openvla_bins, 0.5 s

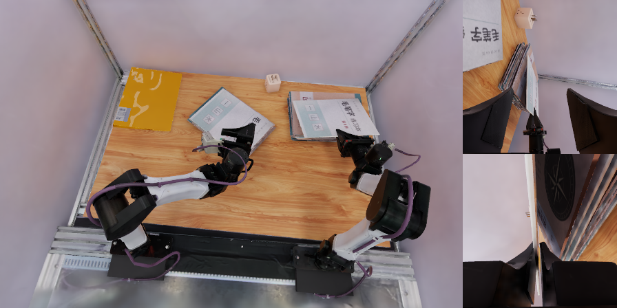R 408 -80 931, -2 -76 65, -1 65 76, 5. L 56 -68 834, 16 -77 62, 13 -61 -79, 68. Camera 921, 2 -41 -91

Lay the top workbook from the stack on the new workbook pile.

99 123 101 127 143 156 0 172 125 106 129 148 137 238
